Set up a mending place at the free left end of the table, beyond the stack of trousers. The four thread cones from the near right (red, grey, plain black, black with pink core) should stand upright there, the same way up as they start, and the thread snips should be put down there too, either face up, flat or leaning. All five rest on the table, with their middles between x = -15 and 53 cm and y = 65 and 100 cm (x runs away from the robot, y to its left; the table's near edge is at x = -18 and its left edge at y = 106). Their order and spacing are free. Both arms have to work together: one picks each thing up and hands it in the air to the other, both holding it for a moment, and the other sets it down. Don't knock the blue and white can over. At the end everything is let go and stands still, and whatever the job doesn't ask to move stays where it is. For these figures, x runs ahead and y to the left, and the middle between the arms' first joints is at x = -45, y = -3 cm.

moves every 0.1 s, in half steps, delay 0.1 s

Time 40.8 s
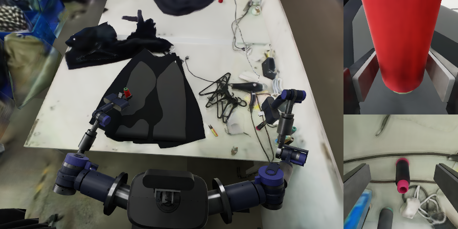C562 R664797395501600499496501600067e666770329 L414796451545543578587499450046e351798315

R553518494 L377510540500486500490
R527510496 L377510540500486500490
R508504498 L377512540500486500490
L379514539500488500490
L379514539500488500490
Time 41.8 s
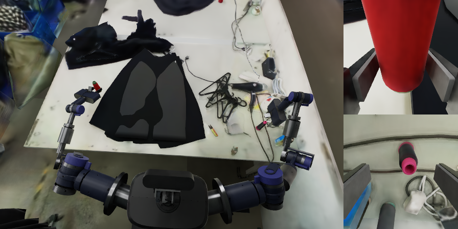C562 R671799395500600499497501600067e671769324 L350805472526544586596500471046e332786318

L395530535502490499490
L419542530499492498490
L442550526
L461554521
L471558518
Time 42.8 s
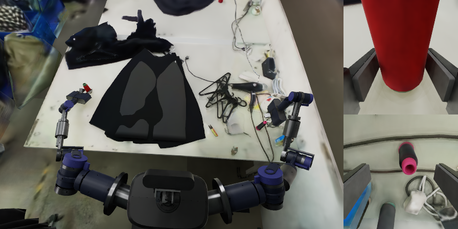C562 R671799395500600499497501600067e671769324 L327825481522543588597500476046e334782328

L500506500
L502502499
hold
R504512509500502500488 L500502500500500500533
R509524518500502500488 L500502500500500500533
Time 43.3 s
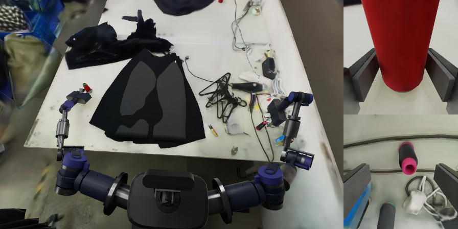C562 R671800395500600499498501600060e671769324 L327826481522543588597500476053e335783328

R504540513 L502502499500500500525
R501550506
R500550500500500500488 L495488485
R499542498500500500488 L491478469
R499524498 L487470446
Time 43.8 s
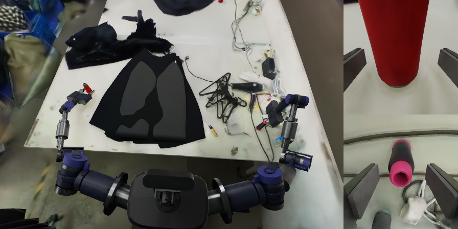C562 R672811397501600499498501600046e670772322 L328824478522543588597499476078e333783324

R500508500 L484460434
L483468442
L486476453
L492488475e495506476
L497498493e505508493
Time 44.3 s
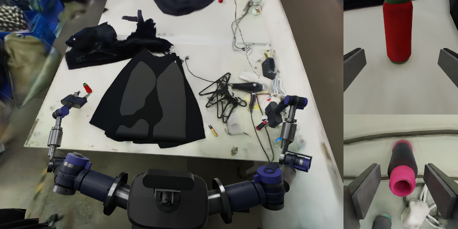C562 R672812397500600499498501600045e670773321 L323816466522543588597499476078e326783312

hold
hold
hold
R500500500500500500460 L516484501500502500490
R500500500500500500460 L531470500500504500490
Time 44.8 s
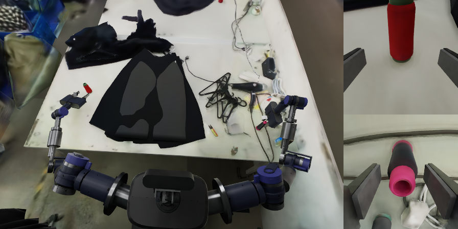C562 R672812397500600499498501600031e670773321 L325815466522543587597499476072e326783311

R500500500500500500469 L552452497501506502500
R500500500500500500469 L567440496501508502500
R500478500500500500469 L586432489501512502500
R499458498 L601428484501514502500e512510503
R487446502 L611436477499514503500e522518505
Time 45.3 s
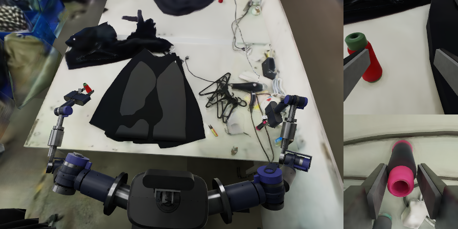C562 R672808397500600498498502600031e669772323 L344799464529543585595500467069e326783311

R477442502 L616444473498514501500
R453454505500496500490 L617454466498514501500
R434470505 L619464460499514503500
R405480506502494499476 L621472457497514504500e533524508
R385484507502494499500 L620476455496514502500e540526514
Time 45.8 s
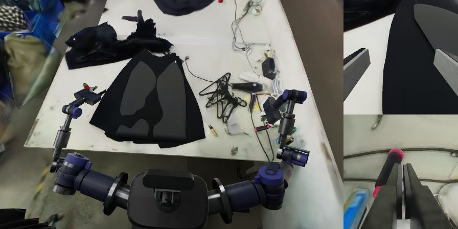C562 R658798398501600499496501600000e665770330 L375788454539546580590500456069e330786312

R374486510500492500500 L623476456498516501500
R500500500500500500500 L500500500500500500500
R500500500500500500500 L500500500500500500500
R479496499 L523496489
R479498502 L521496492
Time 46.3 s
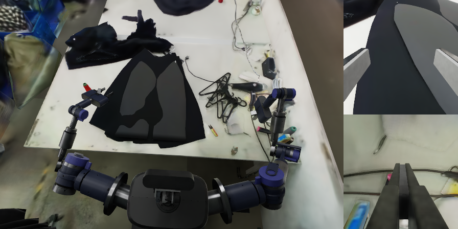C562 R644796399501600499493501600000e658772334 L390786449544546577587500450069e334789313

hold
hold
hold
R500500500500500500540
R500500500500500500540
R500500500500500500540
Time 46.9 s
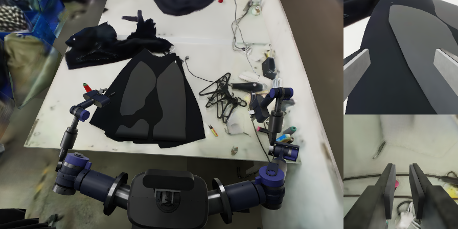C562 R644796399501600499493501600036e657773335 L389786449544546577587500450069e335790313

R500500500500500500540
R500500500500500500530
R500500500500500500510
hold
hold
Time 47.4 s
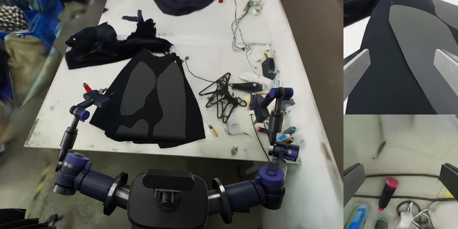C562 R644796399501600499493501600079e657773335 L389786449544546577587500450069e335790313

hold
R516504497500506500487
R530510492500510500487
R551516486500516500495
R565520482500520500500
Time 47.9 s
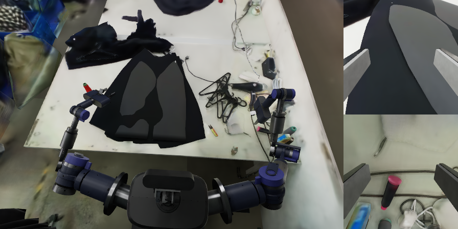C562 R650798397500600499500501600068e660773331 L389786449544546577587500450069e335790313

R584528477500522500500
R596532473500526500500
R601534471500526500500
R600536472500524500500
R587532473500520500500
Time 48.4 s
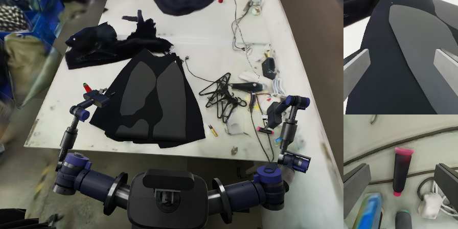C562 R674806391500600499522501598067e669774320 L389786449544546577587500450069e335790313

R574528478500518500500
R555520485500514500500
R541516489498510501500
R522508494
R505502497e510494493
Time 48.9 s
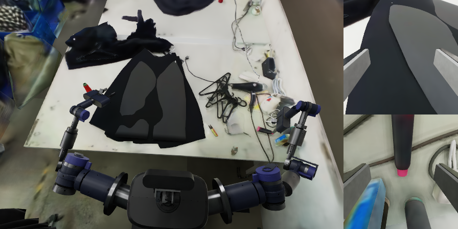C562 R687811387499600498533502594067e675773313 L389786449544546577587500450069e335790313

hold
hold
hold
hold
R502516499502498499487
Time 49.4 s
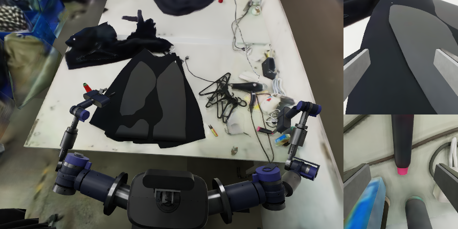C562 R687811387499600499533501594067e676772312 L389786449544546577587500450069e335790313

R503532501502498499487
R502546499500500500495
R502550499
R502550499
R502550499
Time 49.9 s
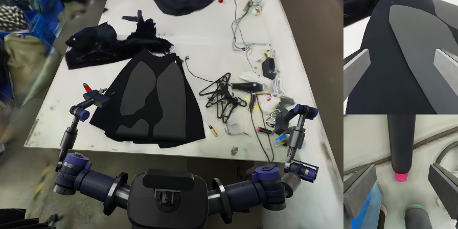C562 R688822387500600500533500595055e675775308 L389786449544546577587500450069e335790313

R500544500
R499538498
R499522498500498500460
R499508498500498500460
R500500500500500500462
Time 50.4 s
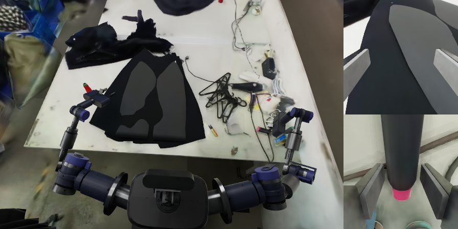C562 R688829387500600500532500595031e674778306 L389786449544546577587500450069e335790313

R500500500500500500470
R500500500500500500470
R500500500500500500470
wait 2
Re522482491
Re543464484
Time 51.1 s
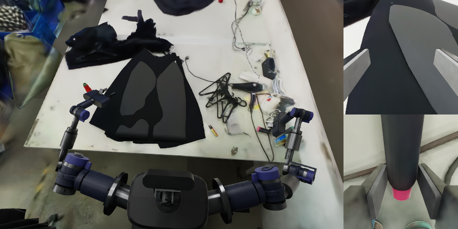C562 R687829387499600500532500595031e676776306 L389786449544546577587500450069e335790313

Re551454482
Re551446482
Re556438482
R502502495e558430483
R503504492e552434484
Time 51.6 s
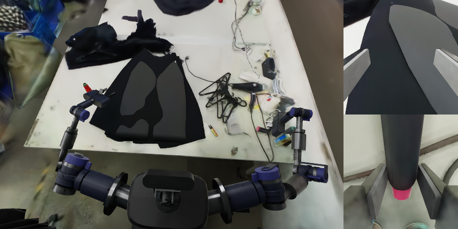C562 R687829388501600500530500595031e684767303 L389786449544546577587500450069e335790313

R505504491
R504504489
R503504492
R502502495
R502504495
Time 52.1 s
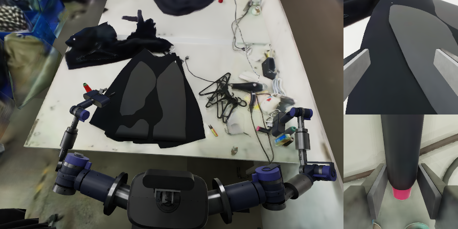C562 R688829388500600500531500595031e689762301 L389786449544546577587500450069e335790313

R500502496
hold
hold
hold
hold
